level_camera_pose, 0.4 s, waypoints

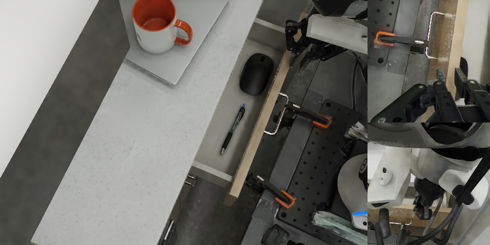R 239 873 405, -25 92 -29, -96 -19 22, 16. Camera 1058, 0 95 30, 100 0 0
R560718351475592471404481522016

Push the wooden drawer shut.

R571730346479590462403485517002
